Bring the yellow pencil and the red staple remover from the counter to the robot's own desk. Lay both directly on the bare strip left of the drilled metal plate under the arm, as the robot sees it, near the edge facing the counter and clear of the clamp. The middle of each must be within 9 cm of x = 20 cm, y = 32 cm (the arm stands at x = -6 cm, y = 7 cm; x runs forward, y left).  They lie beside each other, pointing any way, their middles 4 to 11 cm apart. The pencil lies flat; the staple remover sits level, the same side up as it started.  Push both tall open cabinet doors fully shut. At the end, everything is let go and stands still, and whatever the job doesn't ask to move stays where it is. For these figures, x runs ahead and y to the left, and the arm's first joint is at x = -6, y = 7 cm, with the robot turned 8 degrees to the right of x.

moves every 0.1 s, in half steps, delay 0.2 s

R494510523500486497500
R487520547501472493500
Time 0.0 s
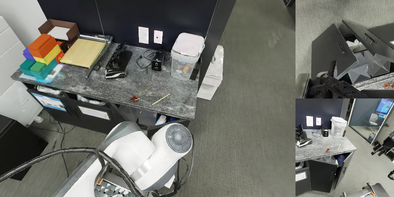C555 R507674304484596522410477537084e449573199

R484528570500458490500
R484534588500450487500
R490534598499448486500
R491536602500446487500
R493536603500446487500
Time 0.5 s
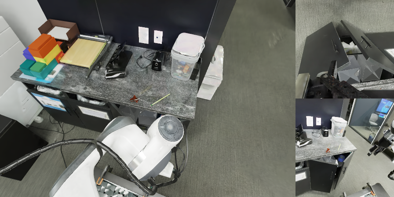C555 R503678311485597519404481519084e451573204

R494534604500446487500
R493534606500446487495
R490532606502446488495
R490534606502446488495
R490534606502446488500
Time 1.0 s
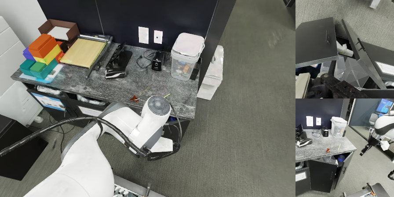C555 R499684326488598514402490485081e454574220

R489534608502446488500
R491534609502446488500
R491534609502446488500
R492534607503446487500
R492536607501446486500
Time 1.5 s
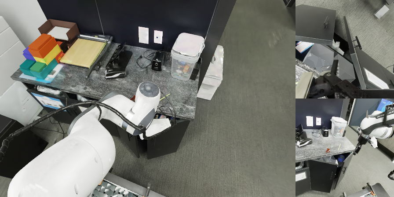C555 R495691343491599510413497451078e455578236

R493536606501446486500
R495534607500446484500
R496534606501444483500
R496534606501444483495
R496534606501444483495
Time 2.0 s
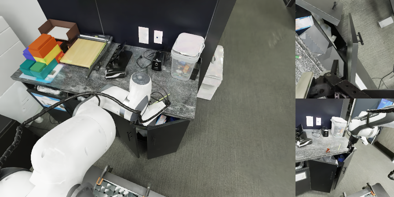C555 R491697357494599508431502427078e456584249

R495534607500444484495
R496534608500446484500
R493536609500446484500
R493536606500444484500
R492536605500444484500
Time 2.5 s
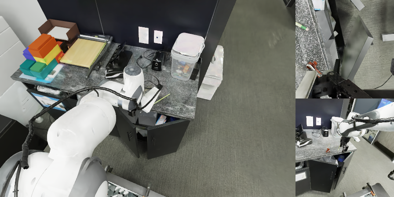C555 R487703373500600508460508409072e456593261

R492534605500444484500
R492534605498446483500
R492534605497446485500
R491536602499450486500
R492536597499458489500
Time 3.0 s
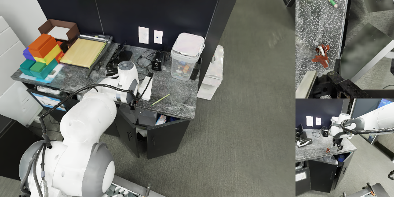C555 R484710389506599510493511401072e456604272

R499530580499468492500
R502528569498480493500
R504524561498490496500
R504520555498494496500
R503516549
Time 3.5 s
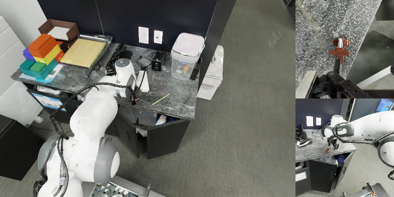C555 R481716401508599511515510402072e456617280

R503514544
R502512538
R502510535
R502508533
R503508531
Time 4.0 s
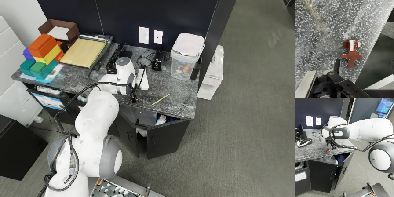C555 R481720406509599511516509402072e456626284

R504506527
R503502521
R504500517
R504496514
R504496511
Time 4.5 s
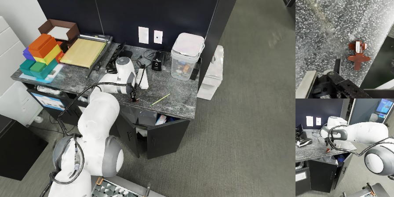C555 R481722409509599511516509402072e456632286

R502494510
R502496510
R502496510
R502496507
R502498504
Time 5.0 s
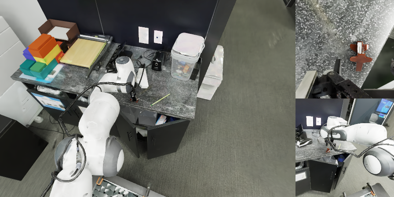C555 R481722410510599510517509402072e456634286

hold
hold
hold
hold
hold
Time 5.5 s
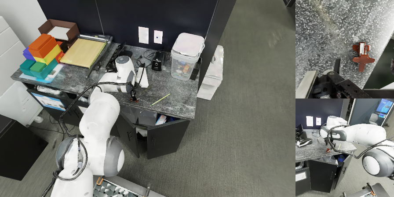C555 R481721411510599511517509402072e456636287

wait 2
R496514499500504503500
R492528501500510503500
R492536501500510503500
R493540505502508504500
R495538509503506503500
R499536514504506501500
R499524517506506502500
R499516517506506502500
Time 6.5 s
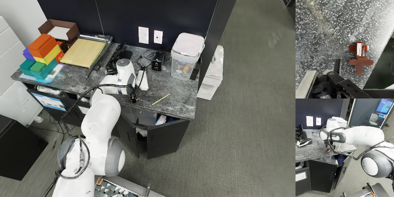C555 R480728410509599508516507401072e457639287

R499506517507506501460
R497502516507506501460
R496500515506506502460
R497502513506506502460
R497502510504504501460
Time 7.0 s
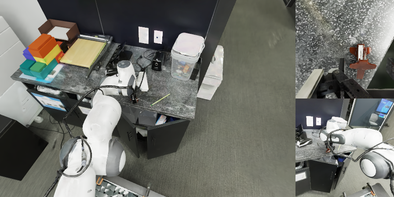C555 R481729410509599509515508401053e457641288

R496504507503504503460
R496504505502502501463
R496504502502502501463
R497504500500500500463
R497504497
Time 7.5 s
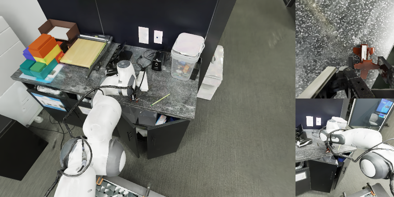C555 R481729412509599511513510401037e457641288

R497504497
R497504497
R497504497
R498476496
R499448492
R494418472
R493390452
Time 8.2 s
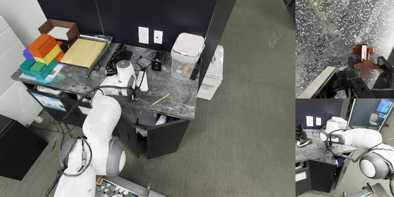C555 R480729412509599512513510401037e457640288

R491394433
R490412424
R491438420
R491458423
R493470430
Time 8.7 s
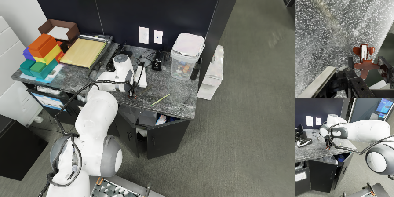C555 R478716410508599513513512402037e456628285

R494474438
R496472445
R496470448
R497468451
R497470453
